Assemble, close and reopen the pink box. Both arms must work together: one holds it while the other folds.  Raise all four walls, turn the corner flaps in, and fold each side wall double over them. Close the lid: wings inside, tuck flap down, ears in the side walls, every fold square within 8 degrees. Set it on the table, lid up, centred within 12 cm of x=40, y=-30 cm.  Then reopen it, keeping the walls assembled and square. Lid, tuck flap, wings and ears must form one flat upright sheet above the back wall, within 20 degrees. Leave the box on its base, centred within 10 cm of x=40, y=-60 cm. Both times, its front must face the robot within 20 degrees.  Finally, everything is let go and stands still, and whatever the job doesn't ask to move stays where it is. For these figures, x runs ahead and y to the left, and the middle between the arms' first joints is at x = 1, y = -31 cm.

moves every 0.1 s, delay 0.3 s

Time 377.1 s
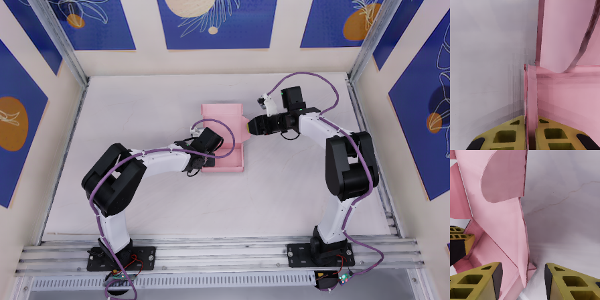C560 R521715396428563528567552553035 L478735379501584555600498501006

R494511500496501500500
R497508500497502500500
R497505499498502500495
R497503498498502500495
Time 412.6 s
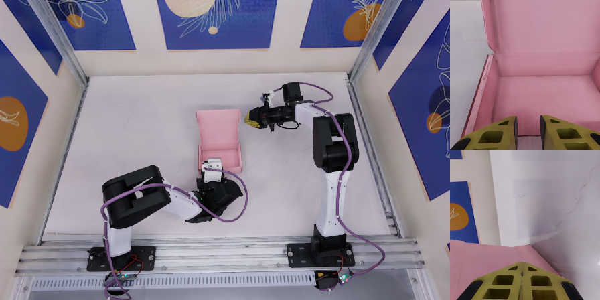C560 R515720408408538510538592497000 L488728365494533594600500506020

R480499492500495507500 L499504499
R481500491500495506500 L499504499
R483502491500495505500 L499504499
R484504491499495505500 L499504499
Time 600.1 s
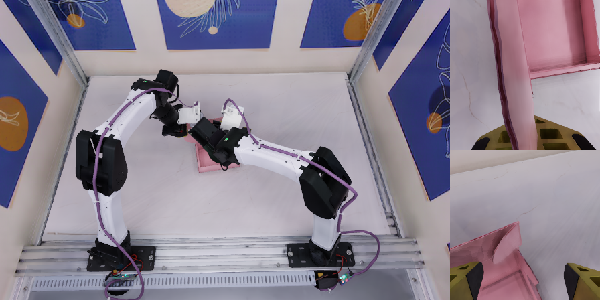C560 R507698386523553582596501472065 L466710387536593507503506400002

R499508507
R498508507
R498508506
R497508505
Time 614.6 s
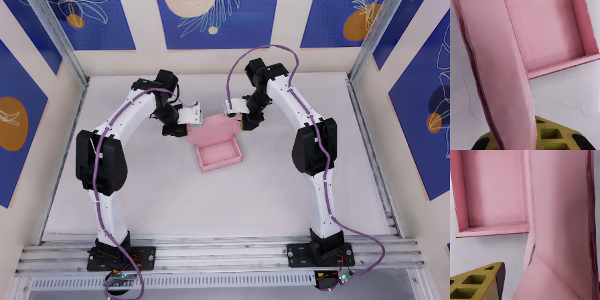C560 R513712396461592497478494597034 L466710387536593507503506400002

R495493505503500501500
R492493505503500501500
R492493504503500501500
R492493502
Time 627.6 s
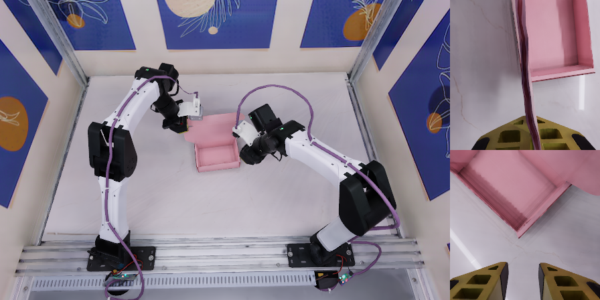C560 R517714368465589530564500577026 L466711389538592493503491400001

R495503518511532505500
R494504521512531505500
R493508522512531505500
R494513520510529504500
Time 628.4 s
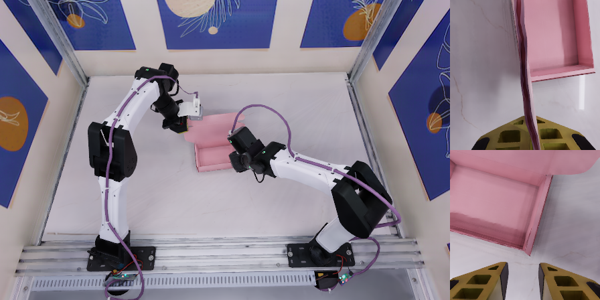C560 R511720368480583552592499538026 L466711389538592493503491400001

R499504514508516501500
R497507513508516501500
R496507513508516501500
R497503513508514501500
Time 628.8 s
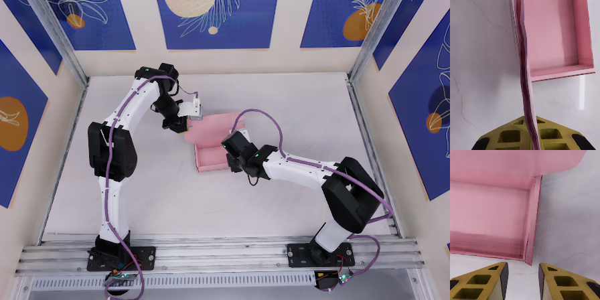C560 R511722370486581557597499524026 L466711389538592493503491400001

R498499513507511501500
R498495513507508501500
R498494513507506500500
R497495512507505500500
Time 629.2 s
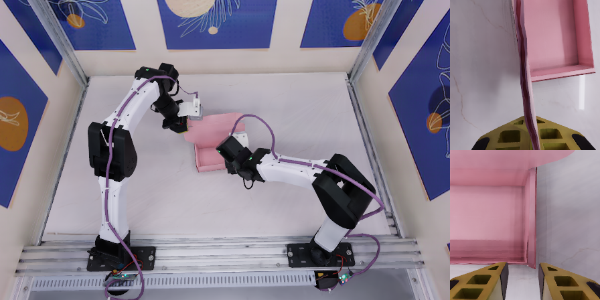C560 R510726370492581559599499515026 L466711389538592493503491400001

R497495512507505500500
R497495510506504500500
R497494508504503500500
R498494506503502500500
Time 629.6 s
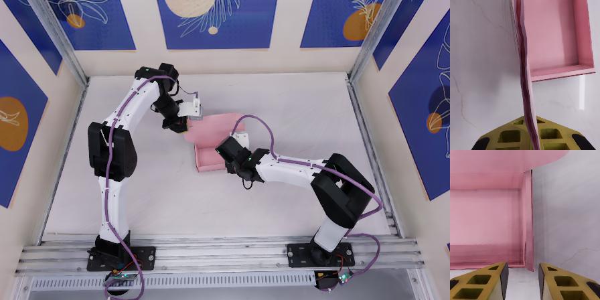C560 R510726371493579560599499512026 L466711389538592493503491400001

R499497503
hold
R501502499
R501502498
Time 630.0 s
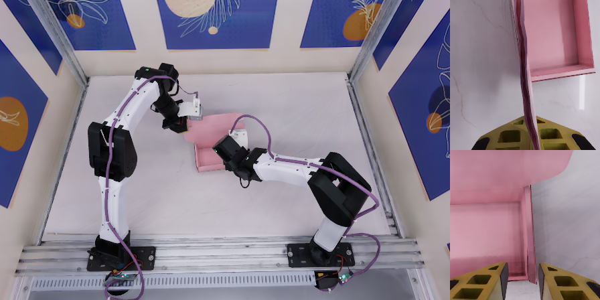C560 R510724373495576564600499508026 L466711389538592493503491400001

R500502498
R500502499
R501502499
hold
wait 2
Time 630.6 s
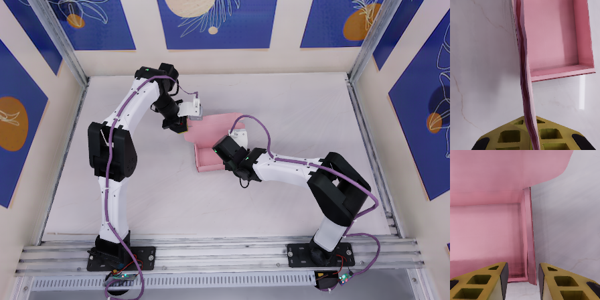C560 R510724373496576565600499508026 L466711389538592493503491400001

R501505504499498500500
R501509509499496500500
R500513514499495500500
R500515516499494500500
R499511511499494501500
R497510509500495501500
R496510507500496501500
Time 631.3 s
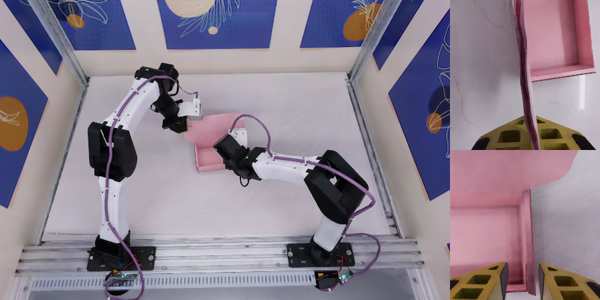C560 R510727376495576564600498509026 L466711389537592493503491400002

R498512506499497501500
R499512506499497501500
R499510507
R499510507
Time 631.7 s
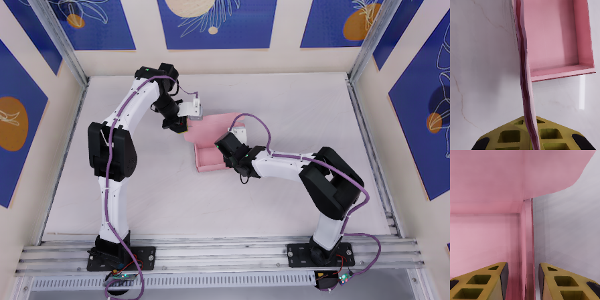C560 R509729379494576565599498512026 L466711389537592493503491400002

R499510506
R499508504
R499505502
R498503501499498501495
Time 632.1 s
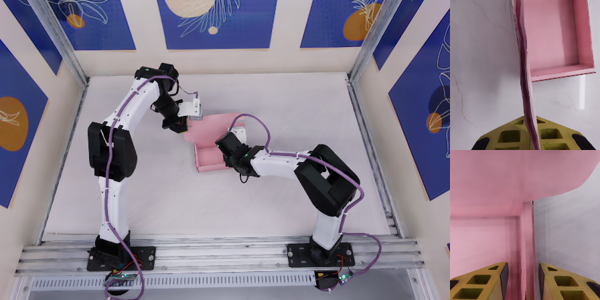C560 R509731381494576565599498512026 L466711389537592493503491400002

R499503501499498501495
R499503501499498501494
R498503501499498501494
R498503500499498501494
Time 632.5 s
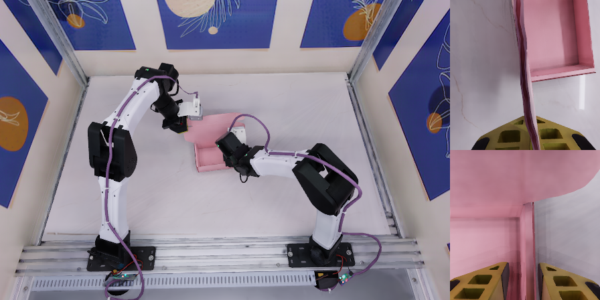C560 R509732381493576565599498512023 L466711389537592493503491400002

R497502500499498501494
R496501499499498501494
R496501499499499501495
R495501499
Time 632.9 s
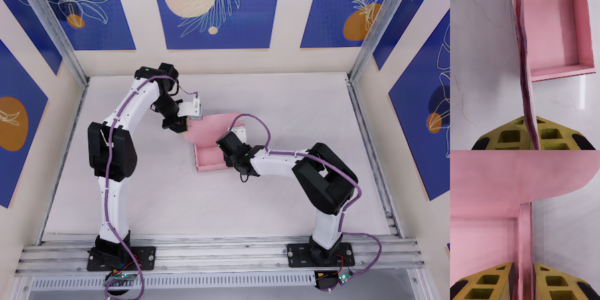C560 R509733382493576564599498513015 L466710389537593493503492400002

R496500499
R498499500
R499497501
R499497501
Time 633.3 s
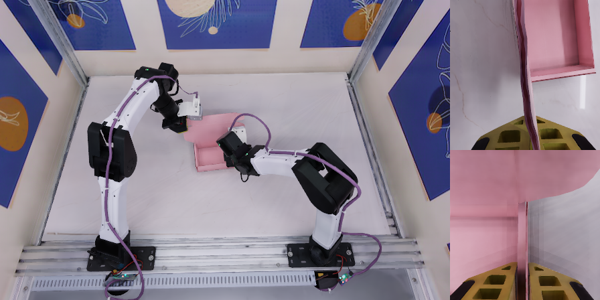C560 R509733382493577563599499513008 L466710389537593494503492400002

R499497501
R499497501
R499497501
R499498500
R499498500
R499498500
R499498500
R499498500501500500495
R499498500501500500495
R499498500501500500495
R499498501501500501495
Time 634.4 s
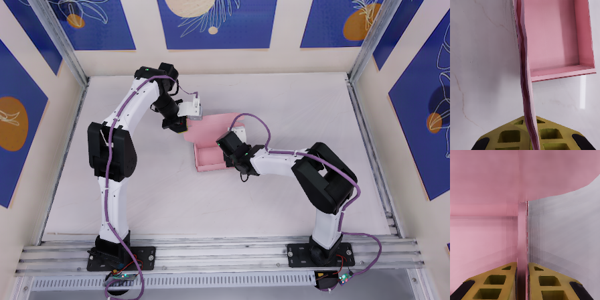C560 R509733382493577563599499513007 L466710389537593494503492400002

R499498501501500501495
R499498501501500501506
R499498501
hold
hold
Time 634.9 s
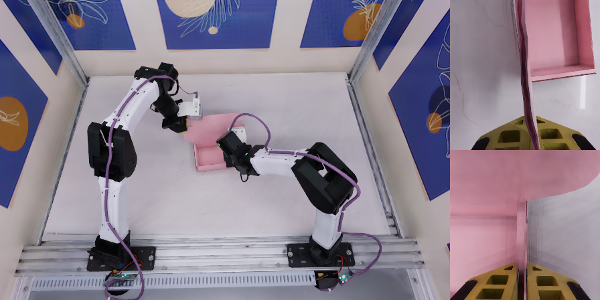C560 R509733382493577563599498513006 L466710390537593494503492400002

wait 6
L500500500500500500521
L500500500500500500521
L498501501500500501513
R506503498 L496502501
R507504497498501498500 L496502501500500503500
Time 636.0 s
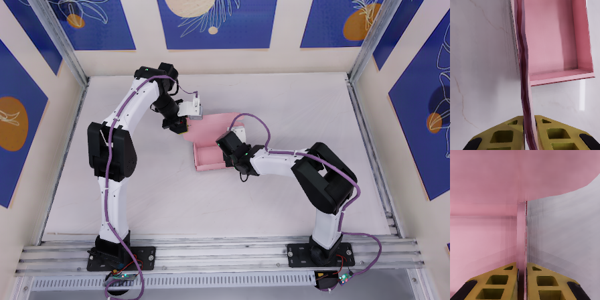C560 R508733382491576564599500514006 L467710389539592493503491400015

R507504497498501498500 L496502501500500503500
R507504497498501498500 L496502501500500503500
R506504497498500498500 L496502501500500503500
R506504497498500498500 L488496500500500503500
R505504496498500498500 L480490499
R505504496498500498500 L474484497
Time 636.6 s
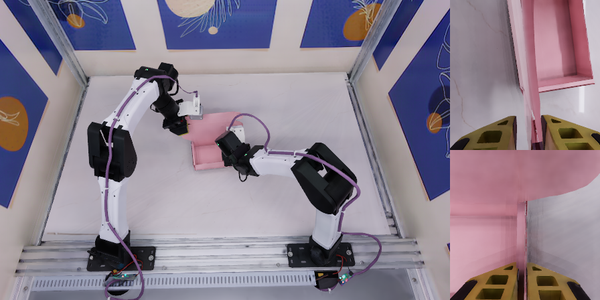C560 R507732382490575565599501514006 L467710389540592493503491400022

R504503496 L468480497
R503503497 L475483497
R502502498 L486486497
L494489496
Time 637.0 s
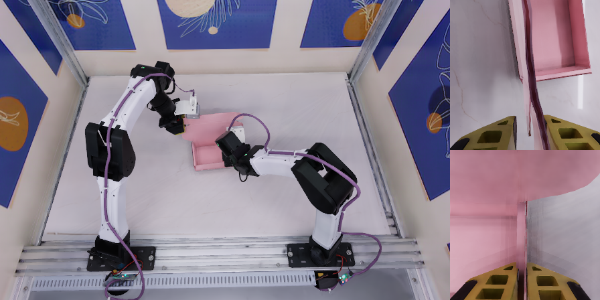C560 R508733382491576564599500514006 L463708389538592492503490401022

L497490497
L497490498
L497490499
L498491499
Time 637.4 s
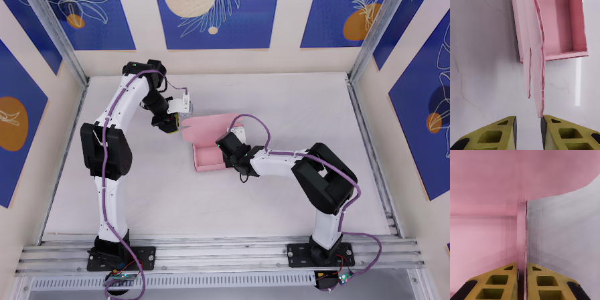C560 R508733381492577564599499514006 L459707389538592491504489401022

L498491500
L498493500
L499496500
hold
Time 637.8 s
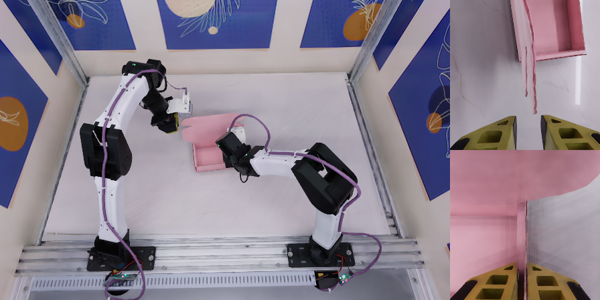C560 R508733381492577564599499514006 L458706388537592491503490401022

L499502500
L499502501
L499502500
L499502500
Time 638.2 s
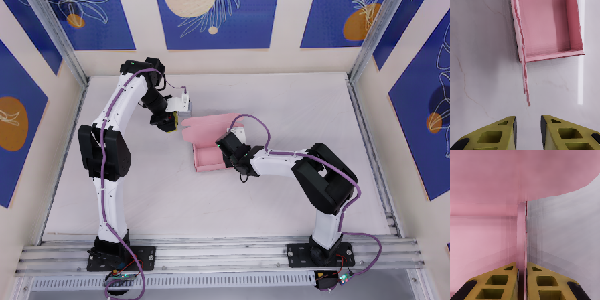C560 R508733381492577564599499514006 L458704388537592493503491400022

L500502500
L500502500
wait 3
R504499501 L488501491504500500500
R507499501 L477499482507500500500
R509499502 L473496482510500500500
R514499503 L471491489516500499500
R518499503500500500500 L472494491518502499500
R517499504 L475500491515502500500
R522498506 L473499492516502500500
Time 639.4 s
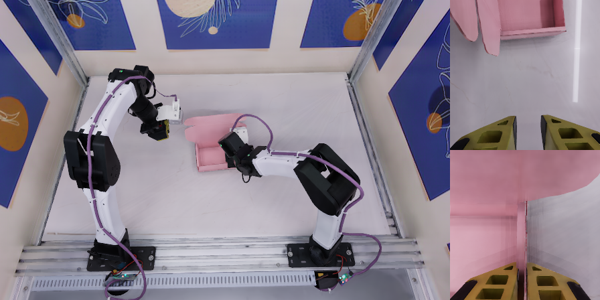C560 R511733381493577563599499513006 L450703380537593495505492400022

R527498506502499501500 L472498492516503500500
R526498506 L474499491515503500500
R528498507502499502500 L485498500512503500500
R529497508502498502500 L496500506508504500500
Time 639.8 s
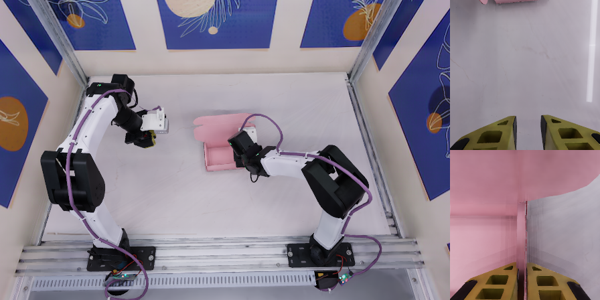C560 R520733381495578563599498510006 L441702372537593506506504400022

R527497508502498502500 L502503510505503499500
R529497508502497502500 L502505509504502499500
R529497509502497502500 L503505508503501499500
R526497508503496502500 L503505507
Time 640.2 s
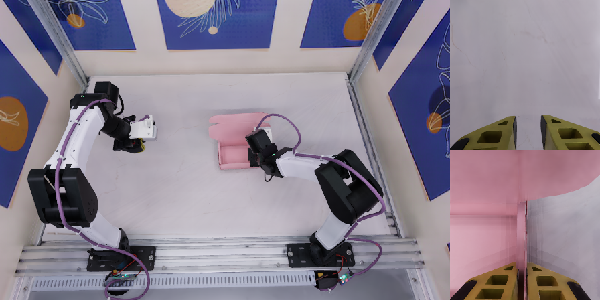C560 R533734382498578562600498506006 L435700369537592514505513401022

R528497509503497502500 L503503506
R528497509503496502500 L503502505
R526497509503496501500 L503502502
R528497509503496501500 L502502500
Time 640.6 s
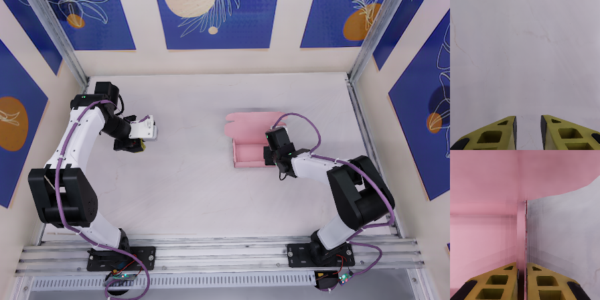C560 R545734382499578562600498503006 L435701370536592515504515401022

R528496509503495501500 L502502499
R527497509503495501500 L502502499
R529497509503496501500 L502501499
R528496510503495502500 L502501499
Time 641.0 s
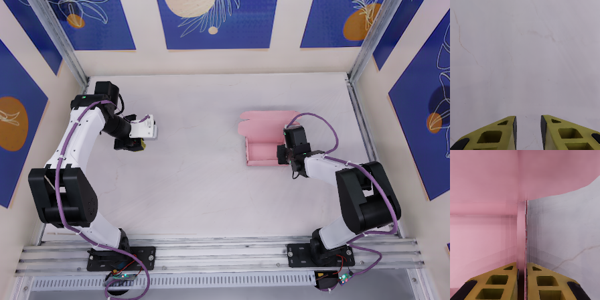C560 R558734383500578562600499501006 L435701371536592517504516401022

R523497509503495501500
R523496509503495501500
R520497509503494501500
R519496509504494501500
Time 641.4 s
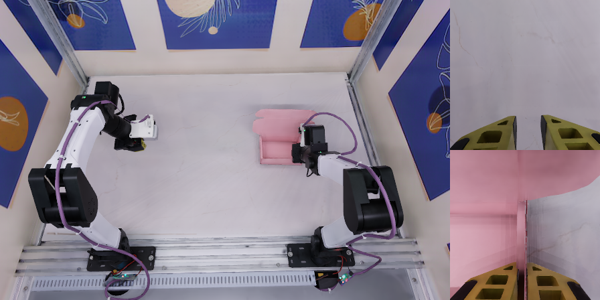C560 R570734384502579562600499498006 L435701371537591516504516401022

R511496509504495501500
R507496510504494501500
R505496511504494501500
R507496512504495501500
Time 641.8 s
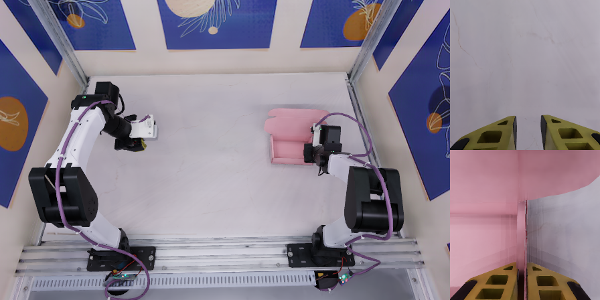C560 R580734384503579562600499497006 L435701371537591516504516401022

R508496512503496501500
R506496513503496501500
R502496513503495501500
R502496514503495501500
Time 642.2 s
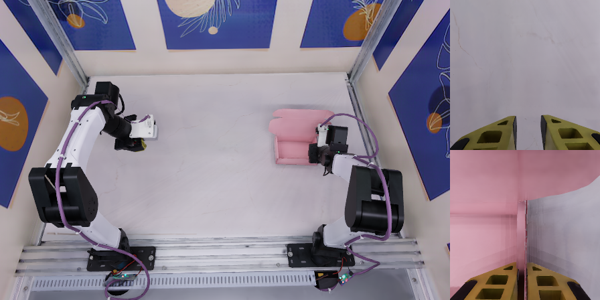C560 R583734384502579562600499498006 L435701371537591516504516401022

R503496514503496501500
R505496515503496501500
R504496515503496501500
R501496515503496501500
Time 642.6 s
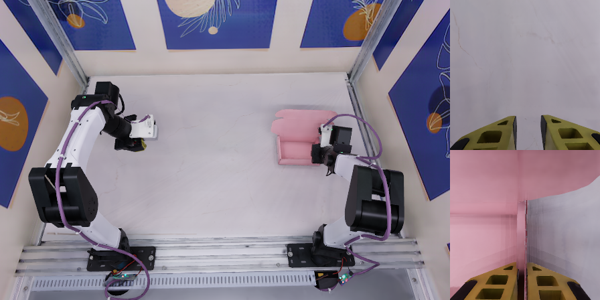C560 R586734384502579562600499498006 L435701371537591516504516401022

R499496515503496501500
R497496515503496502500
R498496515503496502500
R498496514503496502500
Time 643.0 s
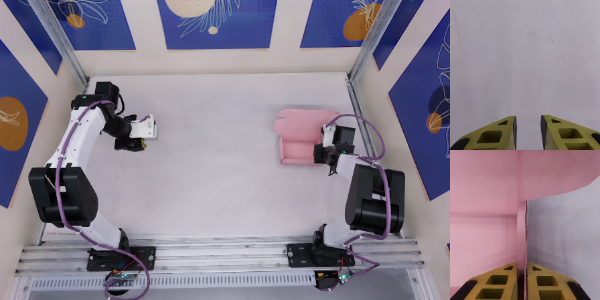C560 R587734384502578562600499498006 L435701371537591516504516401022

R498496512503497501500
R498496508503498500500
R499497506
R500497505
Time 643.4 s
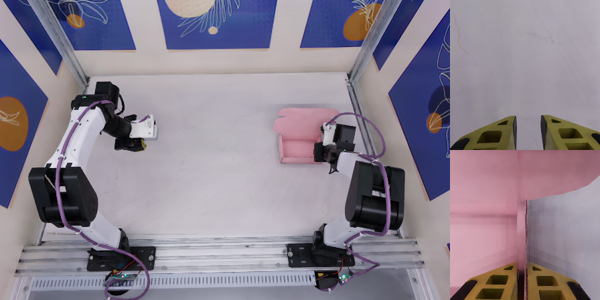C560 R587734386500578562600500500006 L435701371537591516504516401022

R500498503
R500499502
hold
hold
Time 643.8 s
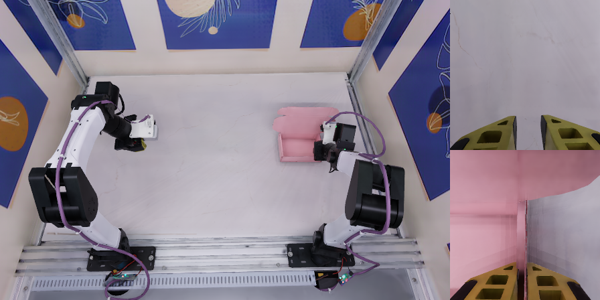C560 R587733387499577564600501501006 L435701371537591516504516401022

hold
hold
hold
R500502499
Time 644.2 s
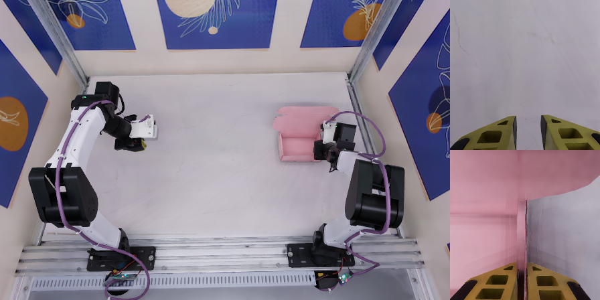C560 R587733388499576564600500501006 L435701371537591516504516401022

R500501499499500500522
R501501499499501500522
R501501499499501500514
R500501499
R501502498
R501502498
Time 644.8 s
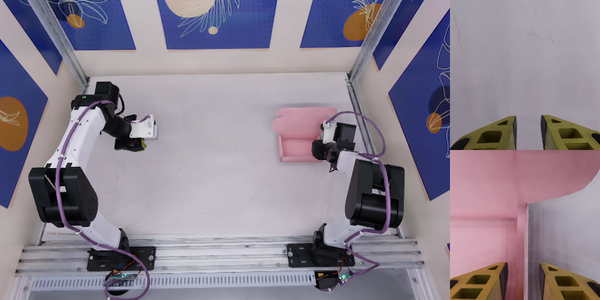C560 R587733388499576564600500501027 L435701371537591516504516401022

R501502498
R500501498
R501492491
R501483483
R501474475
R500468470
R500482474
R498498479495499501500
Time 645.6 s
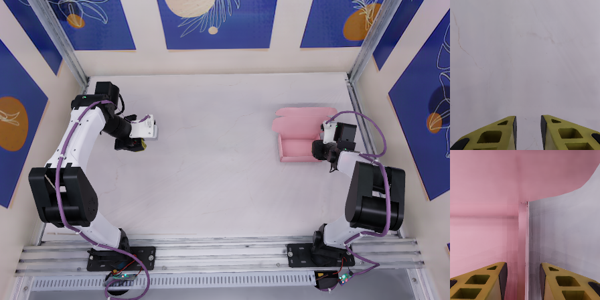C560 R587730387499576565600500501027 L435701371537591516504516401022

R485503476498498501500
R475497470503498501500
R472493468505499501500
R469491468507500501500
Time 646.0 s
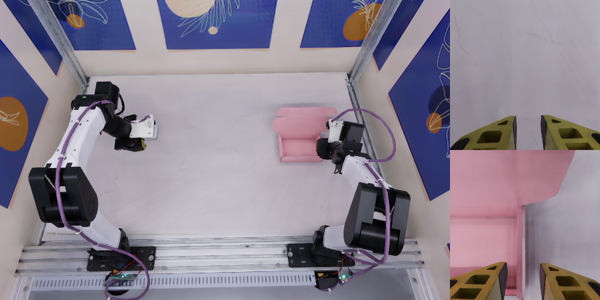C560 R588722383501574567600500500027 L435701371537591516504516401022

R473493470506502501500
R475498469505503501500
R486502477502504501500
R491506479500505501500
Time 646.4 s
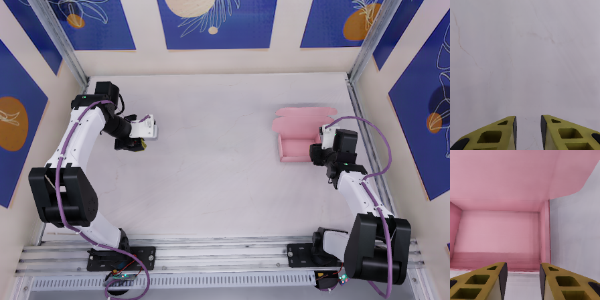C560 R578716376497568574600500504027 L435701371537591516504516401022

R494509480499505501500
R491509478500503500500
R493508480500503500500
R496509483499504500500
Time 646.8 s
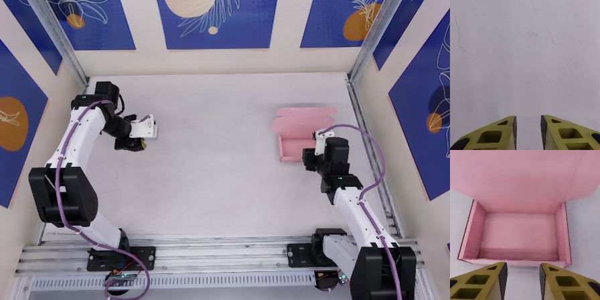C560 R572712371497562579600500504027 L435701371537591516504516401022

R498510484498504500500
R498511485498504499500
R498511485498503499500
R498511485498503499500
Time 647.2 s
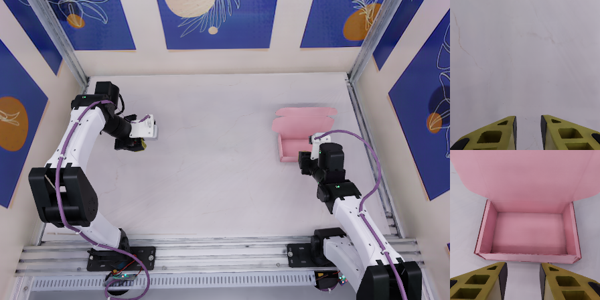C560 R568710368496558581600501504027 L435701371537591516504516401022

R501512486498503499500
R503513488497503499500
R505514490497503499500
R504514491497503499500
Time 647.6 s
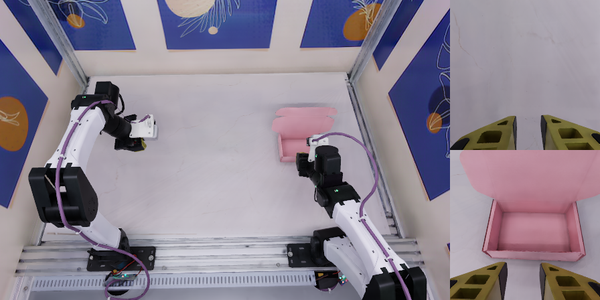C560 R566709366496557582600500504027 L435701371537591516504516401022

R504514491497502499500
R503513491497502499500
R503510493497502500500
R502506496
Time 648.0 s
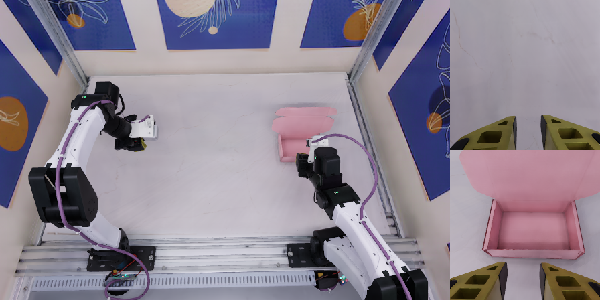C560 R566710366498557582600500503027 L435701371537591516504516401022

R501503498
R500502499
hold
hold
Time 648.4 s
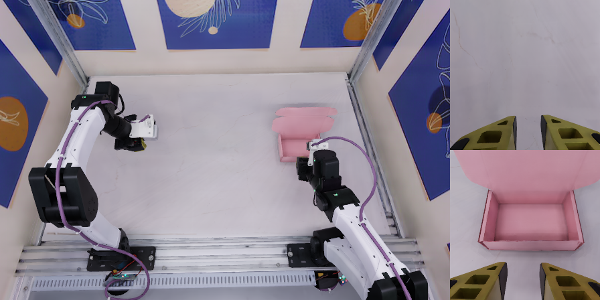C560 R566712364499559581600500501027 L435701371537591516504516401022

hold
R489505508496499500500
R479509517493499500500
R471510525490500500500
R470501534493502501500
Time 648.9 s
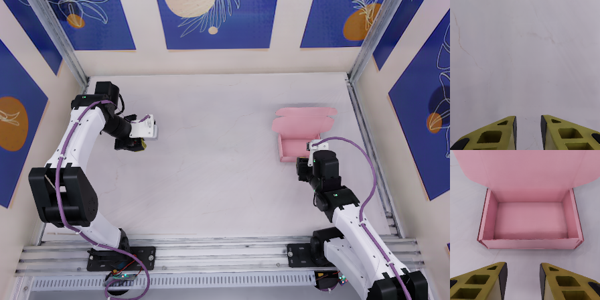C560 R566713364499559581600500501027 L435701371537591516504516401022

R475493539498503502500
R481492539501504503500
R486496535502504503500
R490493527504503503500
